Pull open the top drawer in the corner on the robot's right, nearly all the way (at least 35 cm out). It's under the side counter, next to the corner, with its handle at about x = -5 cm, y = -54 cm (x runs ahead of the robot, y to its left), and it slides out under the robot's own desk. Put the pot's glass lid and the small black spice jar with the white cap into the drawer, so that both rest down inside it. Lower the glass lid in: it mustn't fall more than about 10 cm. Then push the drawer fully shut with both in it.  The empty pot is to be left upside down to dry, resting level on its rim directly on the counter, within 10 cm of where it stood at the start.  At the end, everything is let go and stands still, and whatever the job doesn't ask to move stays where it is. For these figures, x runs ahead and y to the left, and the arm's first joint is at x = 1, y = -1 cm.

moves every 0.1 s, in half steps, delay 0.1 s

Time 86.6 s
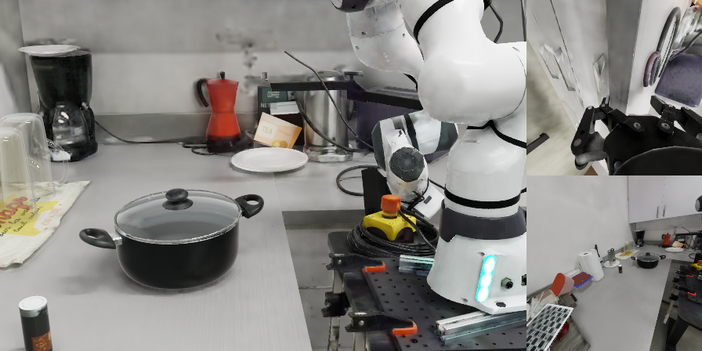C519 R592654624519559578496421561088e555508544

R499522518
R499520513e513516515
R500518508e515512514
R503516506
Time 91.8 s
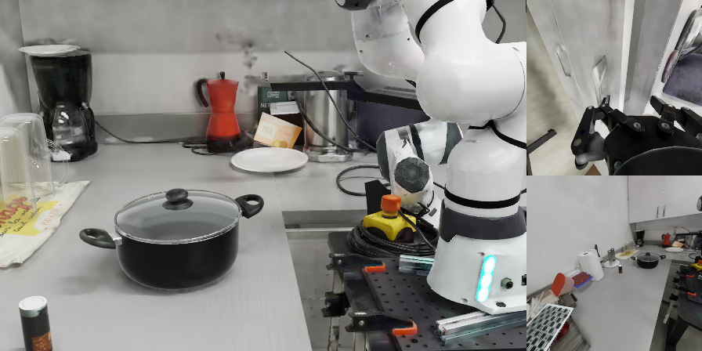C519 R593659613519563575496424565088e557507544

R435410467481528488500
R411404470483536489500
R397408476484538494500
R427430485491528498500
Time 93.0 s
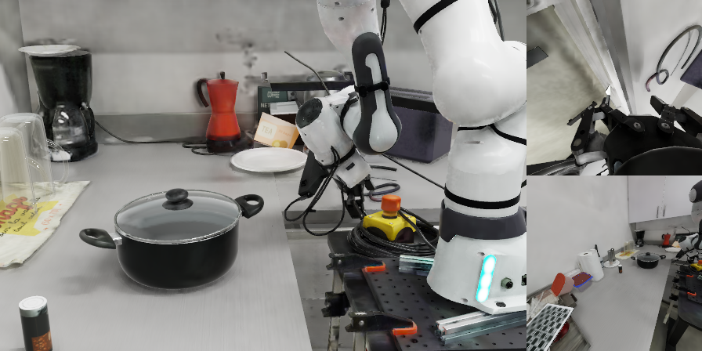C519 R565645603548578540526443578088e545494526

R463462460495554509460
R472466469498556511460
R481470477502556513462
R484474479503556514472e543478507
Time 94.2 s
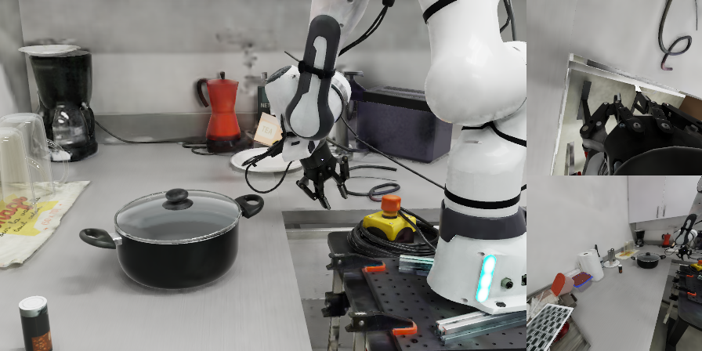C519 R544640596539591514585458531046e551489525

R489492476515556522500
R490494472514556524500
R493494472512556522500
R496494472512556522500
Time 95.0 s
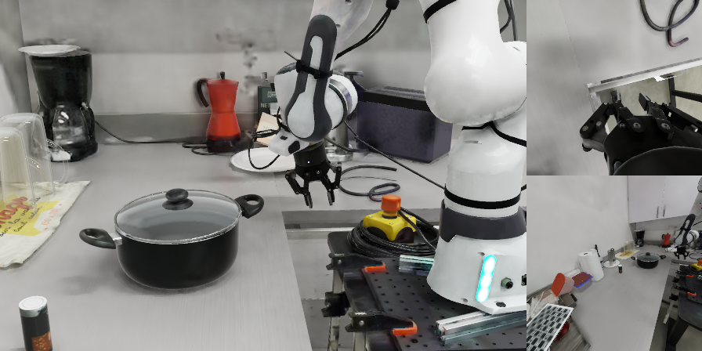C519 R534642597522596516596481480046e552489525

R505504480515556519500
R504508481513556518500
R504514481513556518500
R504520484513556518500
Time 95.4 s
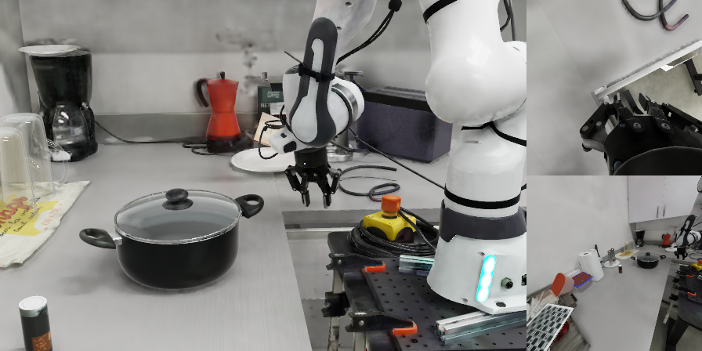C519 R532643597514597520590496456046e551489525

R507524487513556518500
R507528490513556515500
R508530491513558515500
R508530494513558515500
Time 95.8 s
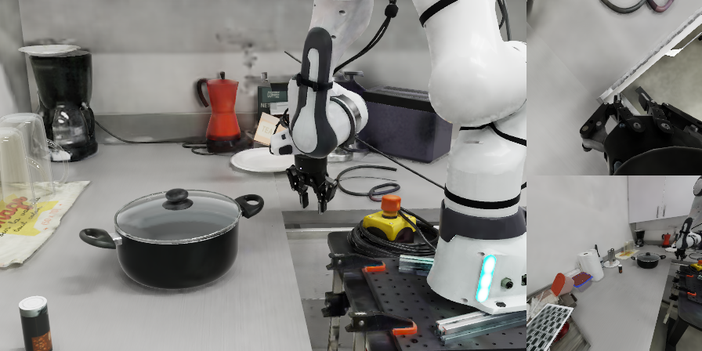C519 R530645597508597525576510435046e547491525

R510532495513556515500
R511532497513556515500
R513532498513556515500
R511532500515556516500
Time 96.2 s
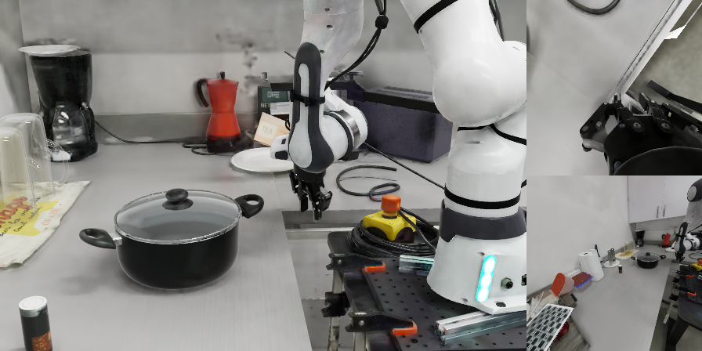C519 R528649598505595531555523420046e541496525

R511530500513554515500
R513528498512548514500
R513524498509542511500
R513522501507540510500
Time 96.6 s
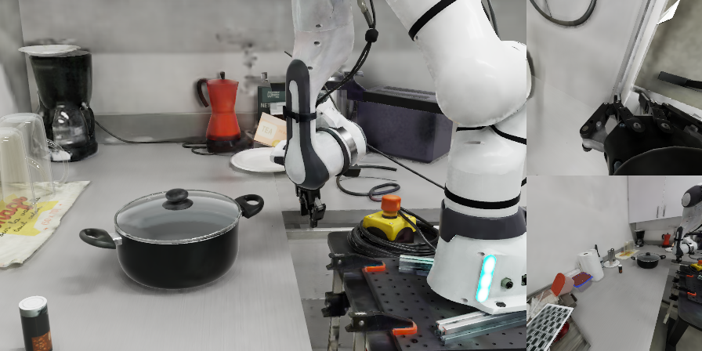C519 R527653599504593537533534412046e536502525

R509520502507540510500
R504522504509540511500
R504518501507530507500
R504516498503520503500
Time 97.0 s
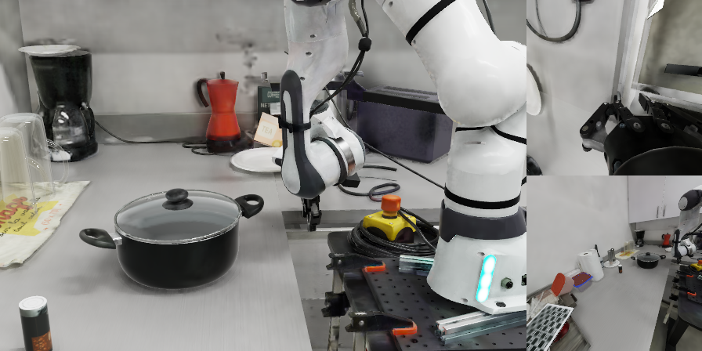C519 R528655600504591541516540410046e532505524

R506512497500512500500
R508508500499510499500
R510504498499510499500
R510504498499510499500
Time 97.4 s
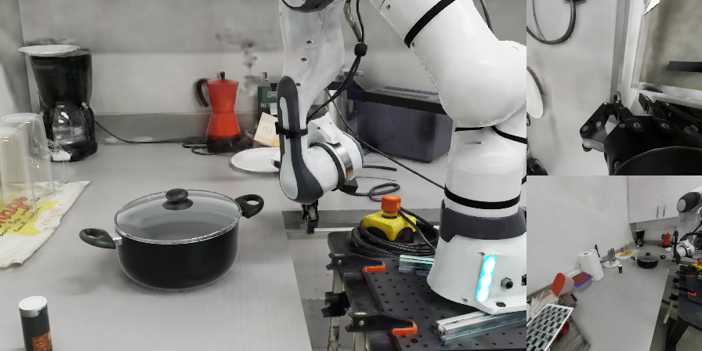C519 R527656600504591542512541410046e531507524

R508504497499508499500
R507504495
R506504497
R504502498
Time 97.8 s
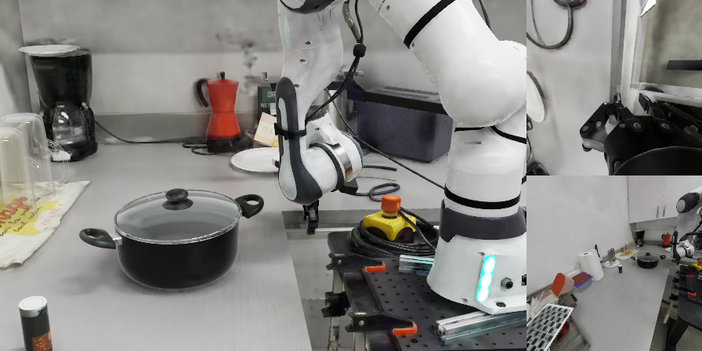C519 R528657599506591542509541409046e530507524

hold
hold
hold
hold
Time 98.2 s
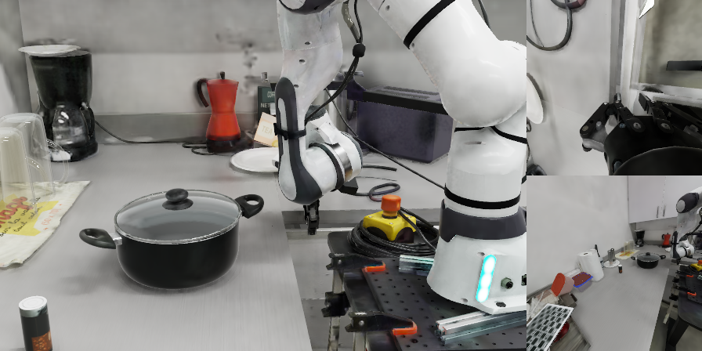C519 R529657599507591541509541409046e530508523

hold
R499504504
R498508511
R499514516
R499518518
R502524515
R503528511
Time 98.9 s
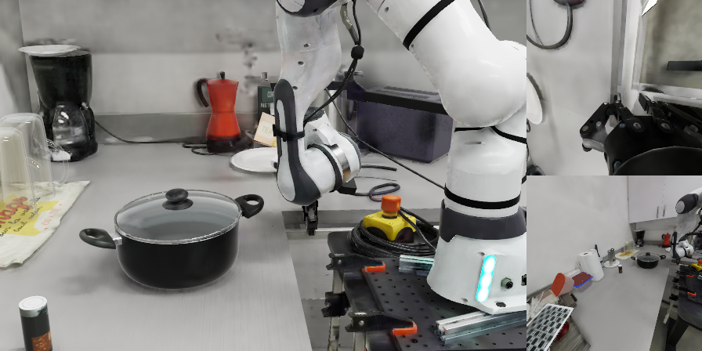C519 R528658601507591541509541409046e529509524

R502532507
R499534504
R497534503
R494532503
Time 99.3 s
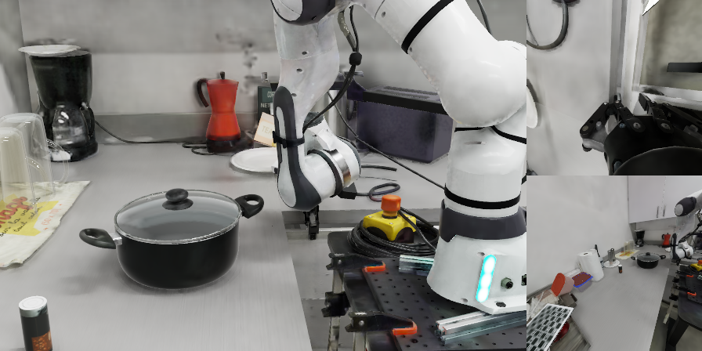C519 R529662601508591541509540409046e528512525

R493528502
R494526500
R493518496
R493512493499498504500
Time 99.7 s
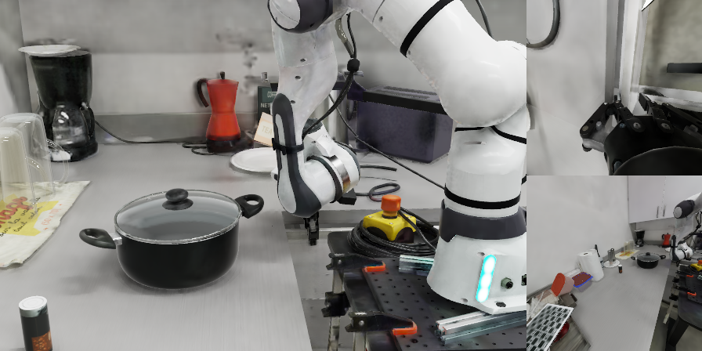C519 R529665601509591541510540409046e527515526

R493508490497498506500
R492506485497500506500
R494506480496500504500
R492506476495500506500
R492506471495500506500
R492506465493500505500
R491504459490500505500
R491504451490500505500
R491504442487500505493
R489502433483502504493
R488502421478502504492
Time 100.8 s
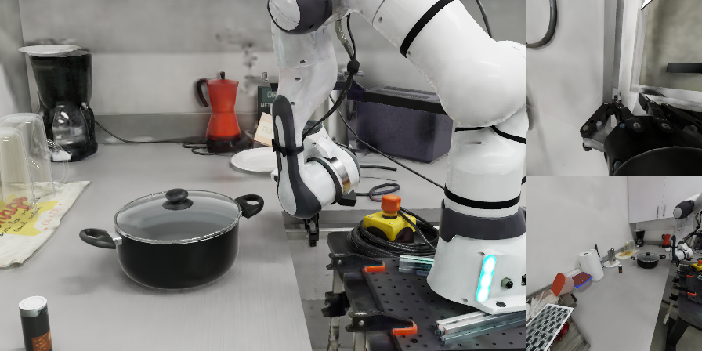C519 R529665601509591540509540409042e527515526

R488502410475504504500
R486502400472504504500
R484502393470504503500
R481500385468504503500
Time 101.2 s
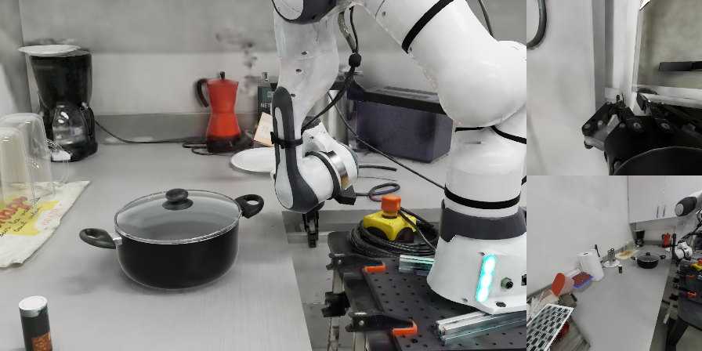C519 R529665594510594532506532405036e529511525

R480498381468504503500
R478494376465506503495
R478492374465506503495
R478488368462506503500
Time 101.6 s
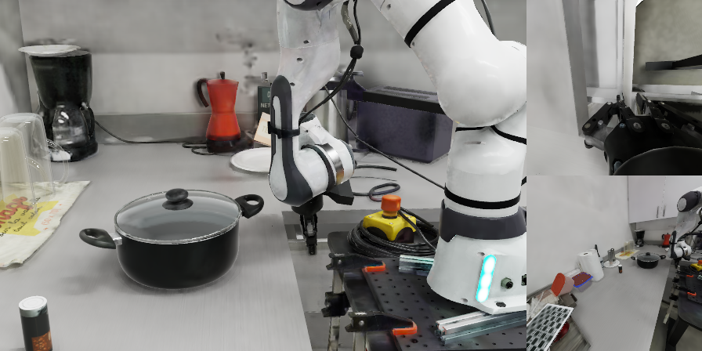C519 R528666584512597521504521402033e531506524

R478486365462508503500
R481482368465510503500
R482480369466512504500
R488478369472514504500e545450498
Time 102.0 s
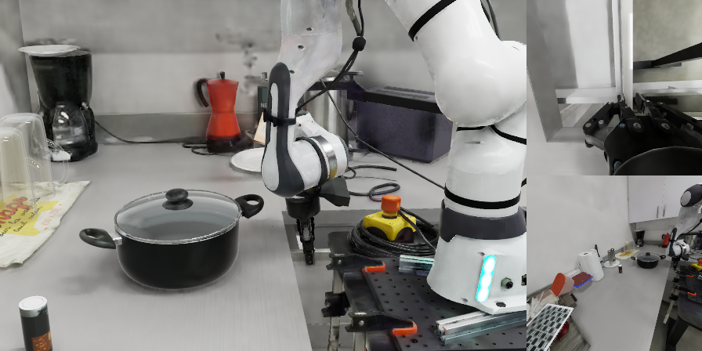C519 R527666570514599504499505400031e535502524

R492478370475518504500
R495476370476520502500
R498476370477520501500
R499476371483520501500
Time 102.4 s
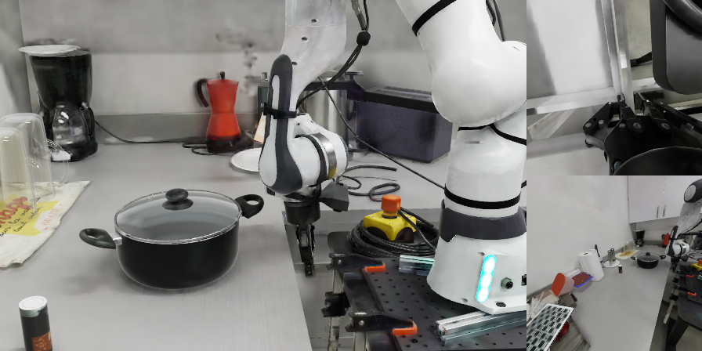C519 R526666555514599492490494401031e537498524

R499476374487518499500
R498476402492512500500
R498476411497508500500
R498476422501506501500
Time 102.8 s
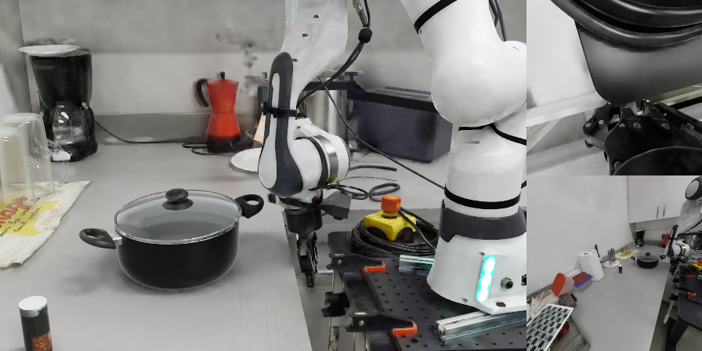C519 R527666541515598485481488403031e538497522

R499478431506506503500
R499478434509502502500
R499478439509500502500
R499478445509498502500
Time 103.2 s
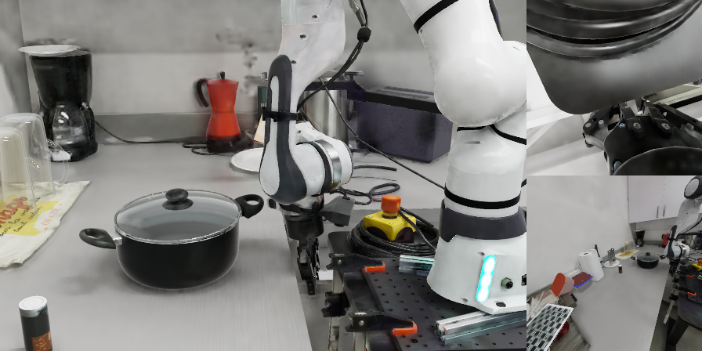C519 R527666534516598487478490403031e536496518

R499478450506498503500
R498478460506498503500
R499478466506498503500
R499478469507496504500
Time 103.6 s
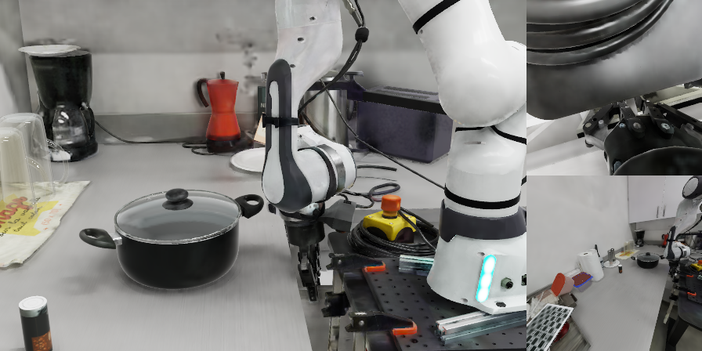C519 R527666529516598490479493402031e533496515

R499478469507496504500
R500478470506498503500
R499480475
R501480479
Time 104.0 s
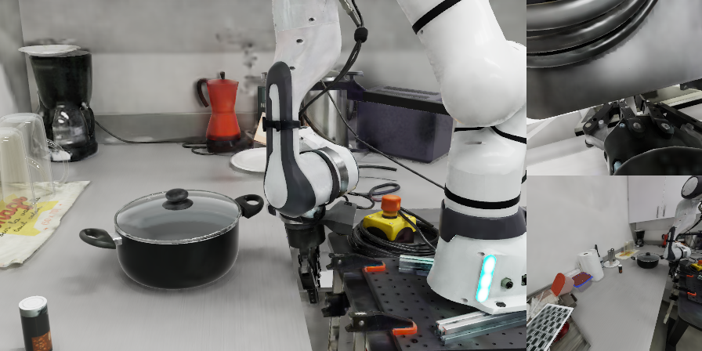C519 R527666527516598492480495402031e532496513

R499480483
R498480487
R500480489
R500480489
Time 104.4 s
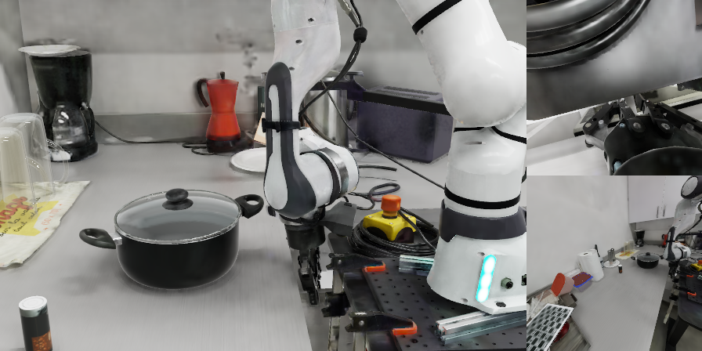C519 R527666526517598492480496402031e531496512

R500480489
R500484489
R501490490
R500494492
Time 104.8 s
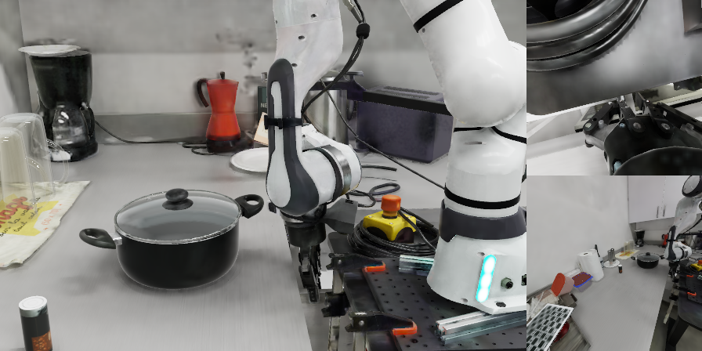C519 R527664525515599494480497402031e532494511

R500500494
R498502496
R500504497
R500504500
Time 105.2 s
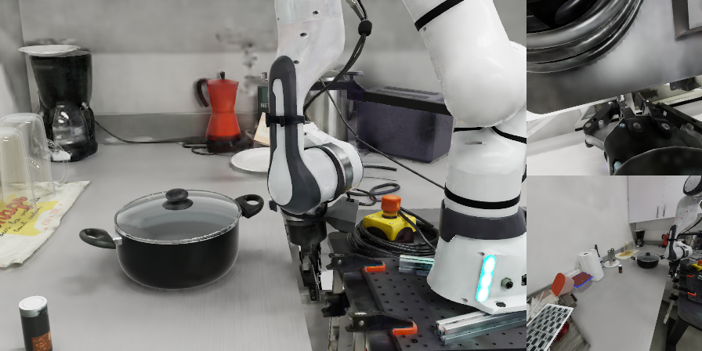C519 R527663524515599494480497402031e533493510

R500504500
R500504500
R500504500
R500504500
R500504500
R500504500
R496478499497500500507
R490450499497500500507
R483408504495506493500
R476370511492510488500
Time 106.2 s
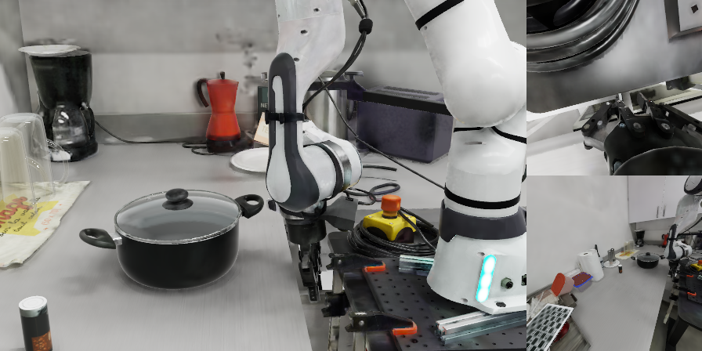C519 R527661523516598491480495402039e535490508

R462344511494516483500
R447332513496520483500
R437338518504526484500
R432350524511530483500
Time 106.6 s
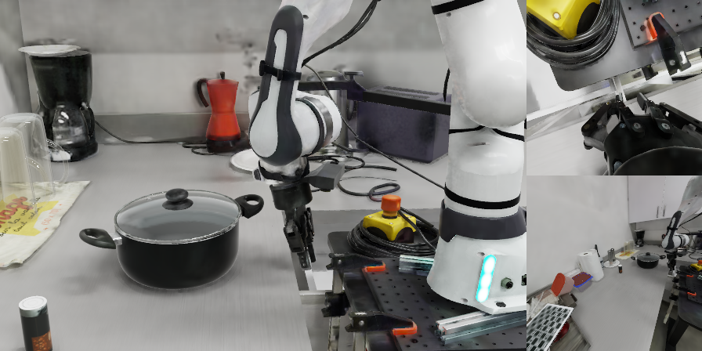C519 R522641523526595485471493405038e546478496

R426360527515534484500
R422368531519536482500
R412378533524538486500
R404388536526540489500
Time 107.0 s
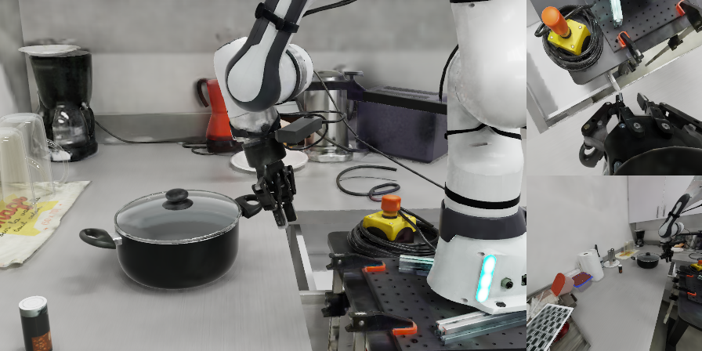C519 R511620523532593484455500411038e559471491

R398404537528542496540
R394418535531542499540
R397438535533540503540
R399450532533538506536
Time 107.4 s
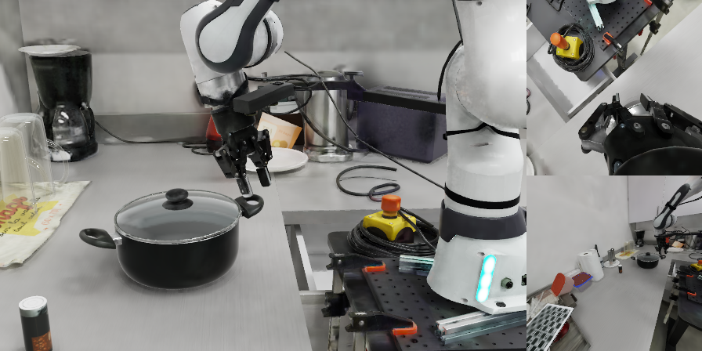C519 R496605524531594488436511424056e562469490

R422468529527528506527
R422478529529528507517
R415482530530530509507
R429490530526522507500
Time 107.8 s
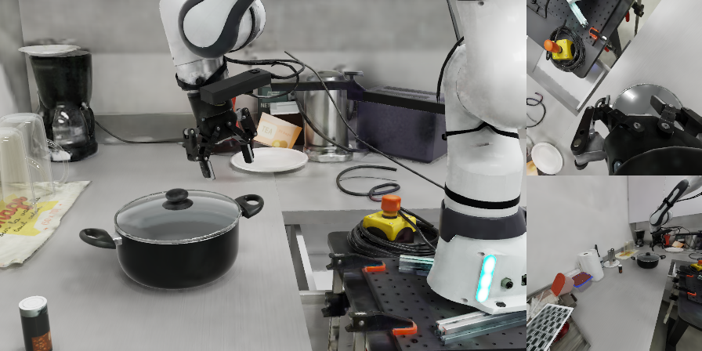C519 R485599525526596495424517437088e561469488

R418492530529524510500
R407492533532528513500
R398490534535530516500
R401492531533526514500
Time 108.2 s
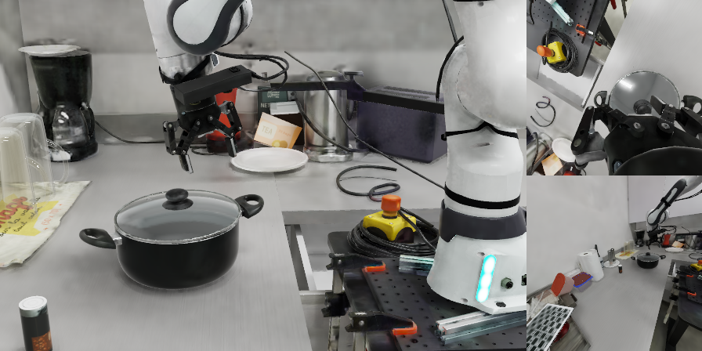C519 R476596525521598502415520451088e559470487

R411494529529522513500
R430500528522514509500
R440500529520512508500
R445500531520512508500
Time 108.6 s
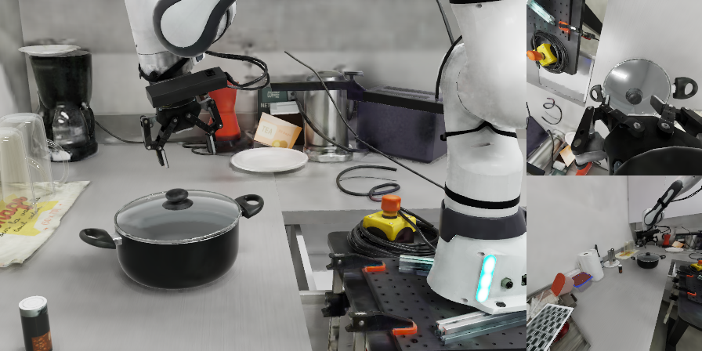C519 R467594526517598510409520464088e555471486

R446500529517510508500
R449500526517508508500
R452500526516506506500
R453500527516506506500
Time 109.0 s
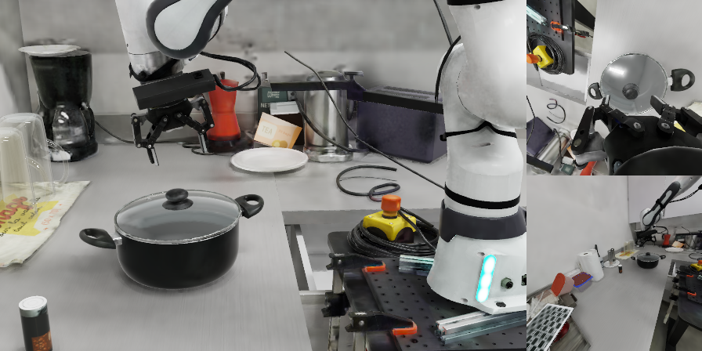C519 R462593526516598515407520470088e553472485

R454500526513506507500
R454500526513506507500
R460502526512502505500
R466504525512500505500
